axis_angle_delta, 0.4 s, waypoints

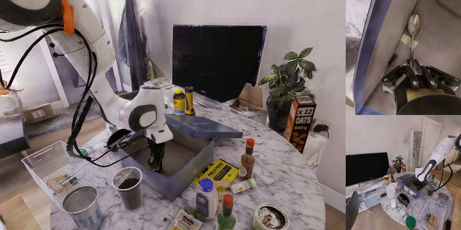R 543 24 19, -9 -5 -99, 91 41 -10, 21. Camera 160 -420 578, 66 59 -47, 64 -77 -7

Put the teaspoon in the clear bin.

position: 0.0 -0.2 -0.1; rotation: -0.49 0.55 -0.68 0.1; gripper: 0.0
